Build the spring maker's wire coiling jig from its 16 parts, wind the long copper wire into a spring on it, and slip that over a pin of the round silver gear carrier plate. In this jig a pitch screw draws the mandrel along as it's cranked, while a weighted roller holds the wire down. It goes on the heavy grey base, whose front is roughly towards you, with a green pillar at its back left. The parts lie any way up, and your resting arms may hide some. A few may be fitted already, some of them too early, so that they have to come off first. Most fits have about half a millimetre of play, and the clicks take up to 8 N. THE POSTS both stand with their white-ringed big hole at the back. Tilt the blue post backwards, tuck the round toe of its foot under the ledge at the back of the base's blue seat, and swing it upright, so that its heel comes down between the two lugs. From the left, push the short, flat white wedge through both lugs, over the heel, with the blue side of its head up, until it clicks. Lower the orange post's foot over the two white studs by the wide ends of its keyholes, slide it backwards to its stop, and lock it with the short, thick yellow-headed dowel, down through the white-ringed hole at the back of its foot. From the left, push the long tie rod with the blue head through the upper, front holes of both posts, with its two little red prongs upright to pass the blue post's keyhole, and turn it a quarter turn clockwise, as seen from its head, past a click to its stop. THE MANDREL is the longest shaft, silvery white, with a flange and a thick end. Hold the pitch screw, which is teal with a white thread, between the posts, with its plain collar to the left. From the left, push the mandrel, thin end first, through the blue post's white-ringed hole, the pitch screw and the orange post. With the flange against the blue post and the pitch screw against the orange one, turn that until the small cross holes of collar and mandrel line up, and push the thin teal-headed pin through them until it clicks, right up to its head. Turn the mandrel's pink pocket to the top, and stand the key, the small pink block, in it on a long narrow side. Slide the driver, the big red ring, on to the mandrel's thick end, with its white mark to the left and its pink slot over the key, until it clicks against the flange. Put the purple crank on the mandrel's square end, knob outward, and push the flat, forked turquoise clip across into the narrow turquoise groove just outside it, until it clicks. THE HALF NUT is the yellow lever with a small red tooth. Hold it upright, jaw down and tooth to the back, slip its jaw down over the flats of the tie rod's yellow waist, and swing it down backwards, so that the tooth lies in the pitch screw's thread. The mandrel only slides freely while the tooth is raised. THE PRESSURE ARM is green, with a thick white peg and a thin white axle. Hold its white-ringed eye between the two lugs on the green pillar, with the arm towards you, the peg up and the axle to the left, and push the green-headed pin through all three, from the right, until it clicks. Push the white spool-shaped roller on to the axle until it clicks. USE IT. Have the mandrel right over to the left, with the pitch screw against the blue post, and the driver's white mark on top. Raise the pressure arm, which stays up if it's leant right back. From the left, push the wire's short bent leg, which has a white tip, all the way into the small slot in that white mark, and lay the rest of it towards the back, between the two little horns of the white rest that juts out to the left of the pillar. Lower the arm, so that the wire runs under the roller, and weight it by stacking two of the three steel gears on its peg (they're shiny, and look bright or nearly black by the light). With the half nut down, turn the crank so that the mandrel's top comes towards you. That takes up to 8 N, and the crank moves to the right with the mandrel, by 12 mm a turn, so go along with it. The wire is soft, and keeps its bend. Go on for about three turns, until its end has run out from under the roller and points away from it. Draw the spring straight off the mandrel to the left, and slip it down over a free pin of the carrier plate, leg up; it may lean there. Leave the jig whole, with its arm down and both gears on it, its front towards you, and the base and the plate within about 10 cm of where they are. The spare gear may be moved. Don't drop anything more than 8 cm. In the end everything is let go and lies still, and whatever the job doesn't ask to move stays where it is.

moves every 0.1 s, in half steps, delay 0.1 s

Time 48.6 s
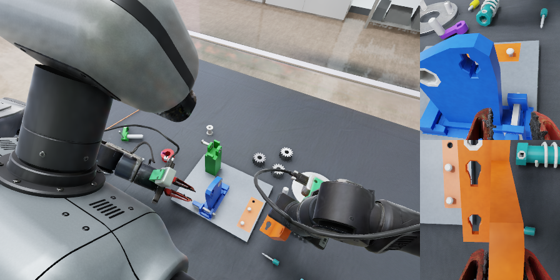C549 R545631306501593536584519449014 L492650334590536476467522408020

R448600481514504504490
R438612486512504504490
R424618496508500508490
R420618502506498508490
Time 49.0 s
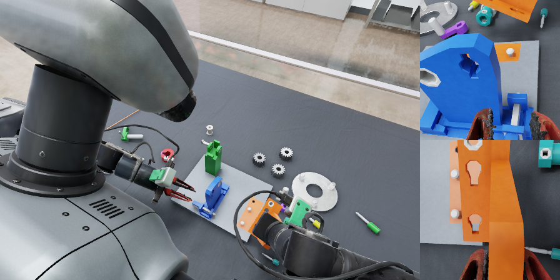C549 R539646307503586551582527450014 L492650334590536476467522408020

R430598508504496506490
R426596508498496512490
R500500500500500500490
R500500500500500500490
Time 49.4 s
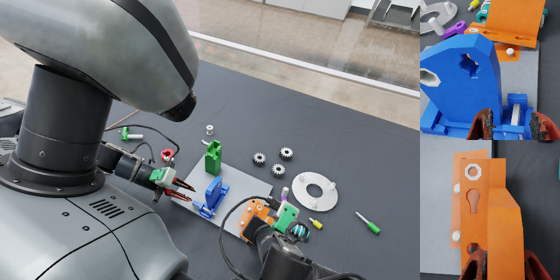C549 R538653312509580559583528451014 L492650334590536476467522408020

R504490492
R516500516506504496490
hold
hold
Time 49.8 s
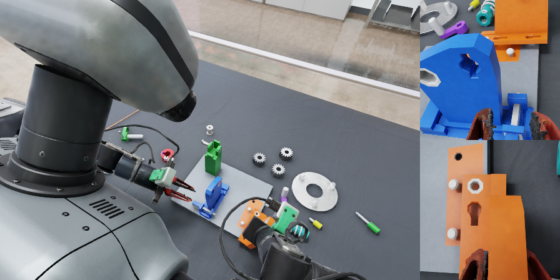C549 R538655311509581558582527450014 L492650334590536476467522408020

R500496502
R500496502
R498480500
R498464498500500502490
R512448496498502498490
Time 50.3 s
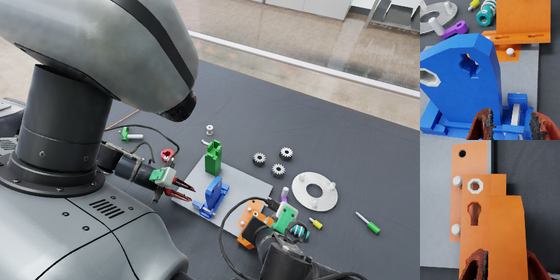C549 R537653310507582557582528450014 L492650334590536476467522408020

R528440497498502494490
R558442491498502488490
R584448484496504484490
R623466469492508480490
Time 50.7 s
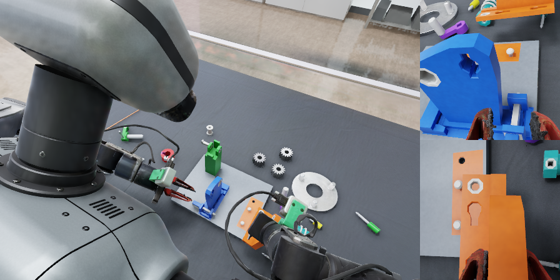C549 R541644308509584554583524450014 L492650334590536476467522408020

R649478462492510480490
R661502450490516480490
R659516444489518478490
R625532449488514482490
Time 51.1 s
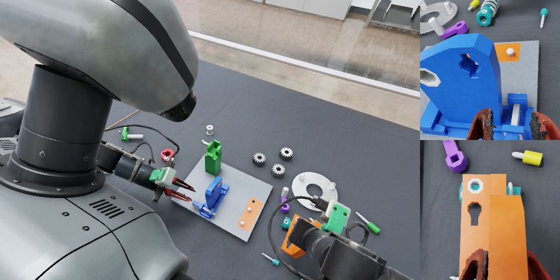C549 R564642302519585550584512448014 L492650334590536476467522408020

R597544458490512486490
R555552473492508492490
R524554483494504496490
R504548490
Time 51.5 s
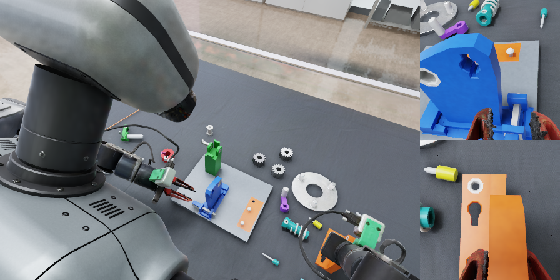C549 R581649297531584544581501442014 L492650334590536476467522408020

R494540496
R494524498
R496512498
R498504498
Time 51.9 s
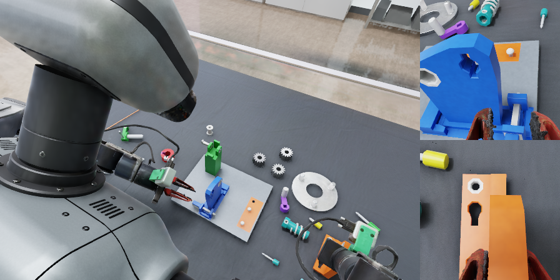C549 R581655296530585543582501442014 L492650334590536476467522408020

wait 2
R502506500
R500510500
R502514498
R502516498498502500490
R502510496
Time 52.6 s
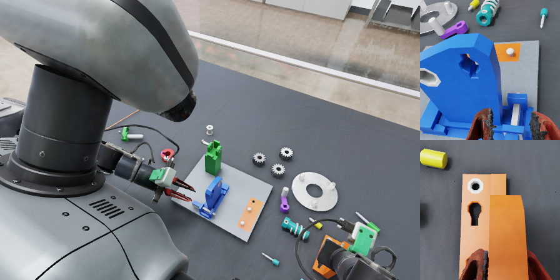C549 R581657296530585543581501442014 L492650334590536476467522408020

R498504500
hold
hold
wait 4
R500502498500500502516
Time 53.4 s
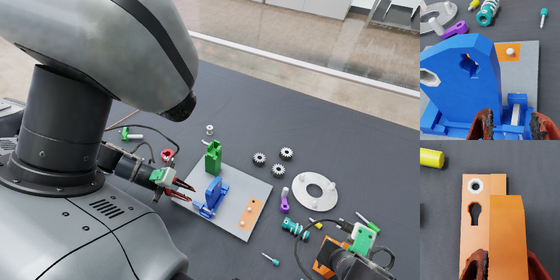C549 R581657296531585543581500442014 L492650334590536476467522408020

R500500498500500500516
R502500500500500500514
R500500498
R496484492
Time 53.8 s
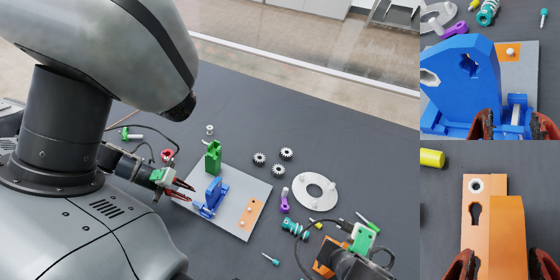C549 R581657296531585543581500442028 L492650334590536476467522408020

R490470484
R498458492498500500500
R512452506
R527430537496500502500
